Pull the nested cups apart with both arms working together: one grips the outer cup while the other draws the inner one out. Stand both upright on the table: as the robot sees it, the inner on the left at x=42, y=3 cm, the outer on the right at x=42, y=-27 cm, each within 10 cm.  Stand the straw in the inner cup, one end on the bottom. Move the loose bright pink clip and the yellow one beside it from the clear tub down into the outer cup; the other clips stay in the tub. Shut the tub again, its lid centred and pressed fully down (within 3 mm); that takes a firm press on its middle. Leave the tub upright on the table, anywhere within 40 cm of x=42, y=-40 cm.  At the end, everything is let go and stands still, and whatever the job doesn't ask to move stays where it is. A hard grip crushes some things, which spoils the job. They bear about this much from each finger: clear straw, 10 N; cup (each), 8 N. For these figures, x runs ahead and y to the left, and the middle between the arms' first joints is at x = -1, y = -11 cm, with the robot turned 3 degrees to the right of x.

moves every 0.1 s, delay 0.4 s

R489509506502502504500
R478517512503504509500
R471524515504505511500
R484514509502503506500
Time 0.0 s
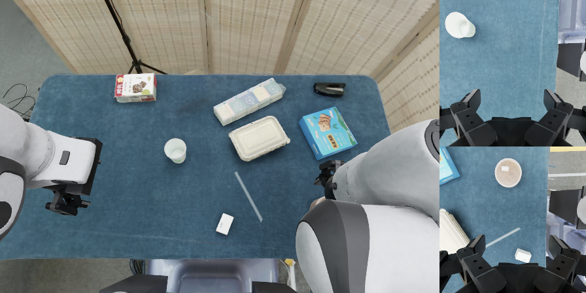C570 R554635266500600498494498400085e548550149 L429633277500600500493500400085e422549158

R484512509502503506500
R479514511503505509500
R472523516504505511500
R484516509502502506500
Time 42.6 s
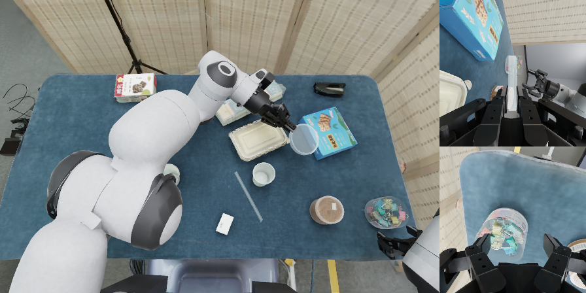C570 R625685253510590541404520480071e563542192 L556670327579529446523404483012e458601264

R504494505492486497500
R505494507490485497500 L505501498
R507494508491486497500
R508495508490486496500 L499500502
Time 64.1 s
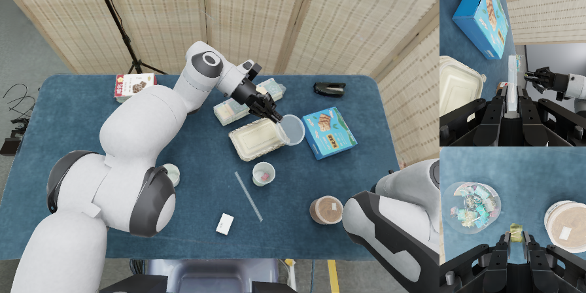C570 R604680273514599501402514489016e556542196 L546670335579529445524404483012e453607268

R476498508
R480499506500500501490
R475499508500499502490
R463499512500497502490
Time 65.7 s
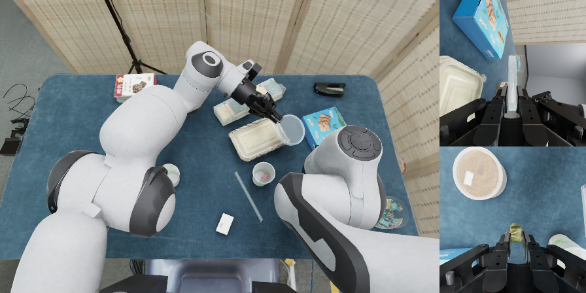C570 R560678288505600501403505477015e549542197 L546670335579529445524404483012e453607268

R478499508
R488500505500499501490
R487500505
R483500506
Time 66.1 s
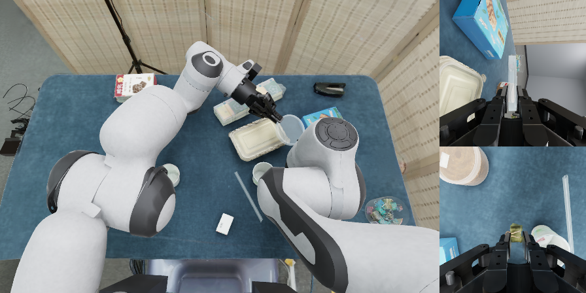C570 R549678292503600501403503474015e548542200 L546670335579529445524404483012e453607268

R486500505499499501490
R492500504
R493500503
R492500502
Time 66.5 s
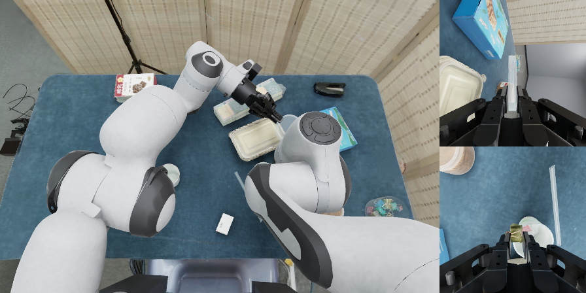C570 R542678294501600501404501473015e547543202 L546670335579529445524404483012e453607268

R492500502
R493500503
R494501503500499500490
R496501502
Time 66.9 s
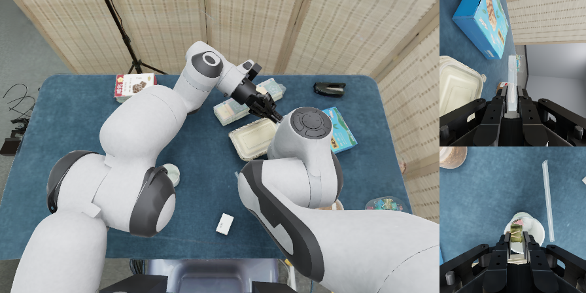C570 R538678295500600500404500472015e547543203 L546670335579529445524404483012e453607268

hold
hold
hold
R501509501
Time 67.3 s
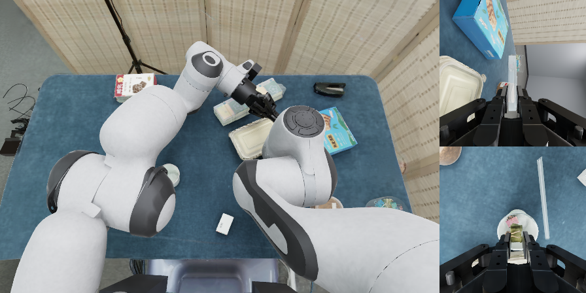C570 R535678296500600500404500471015e547543204 L546670335579529445524404483012e453607268

R500518501
R499521501
R500517501
R501513501
R500514500
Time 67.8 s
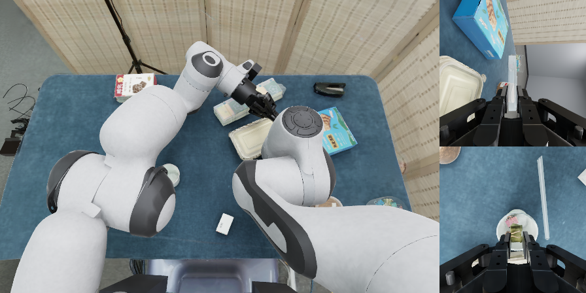C570 R535680296500600500404500471015e547544206 L546670335579529445524404483012e453607268

R500510500500500500514
R500503500
R500498501
R500498500500500500495
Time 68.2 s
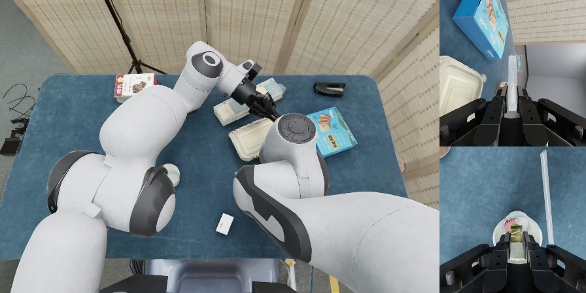C570 R535687297500600500404500471015e548545212 L546670335579529445524404483012e453607268

R500499499500500500489
R500499499500500500493
hold
hold
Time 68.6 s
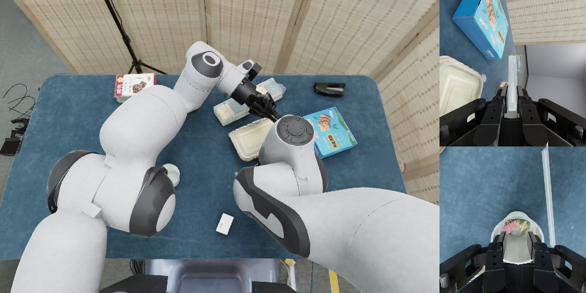C570 R535689297500600500404500471028e548546214 L546670335579529445524404483012e453607268

hold
hold
hold
hold
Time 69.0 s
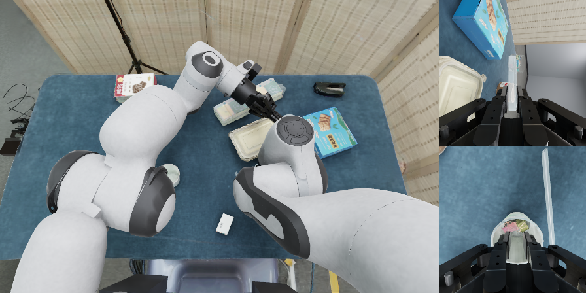C570 R535688297500600500404500471018e548546213 L546670335579529445524404483012e453607268

hold
R500491500
R500483500
R504473497500498500488
R508471494500496500488
R520481487500492500491
R528493481499488500500
R527501482499489500500
R521498487500490500500 L511501490
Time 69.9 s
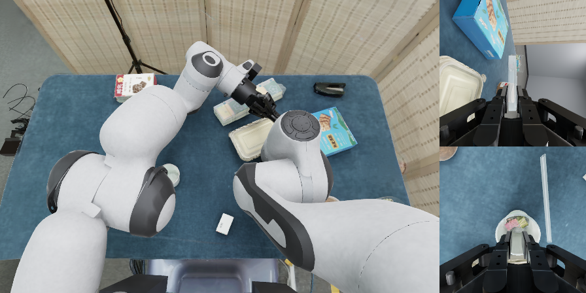C570 R536680296500600501405500469011e547544207 L546670335579529445524404483012e453607268

R518495489501489500500 L523501481
R521496486500489500500 L531501475
R524495484500489500500 L529500477
R525493484500489500500 L524501480
